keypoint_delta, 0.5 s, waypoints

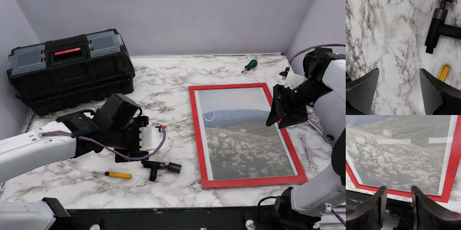R 319 574 400, -27 94 22, 96 28 -5, 36. L -117 595 338, 44 82 36, 4 38 -92, 63. Camera 707, 0 80 60, 100 1 0

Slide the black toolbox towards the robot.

R375445523425396554379445539 L371523518448446670421354592
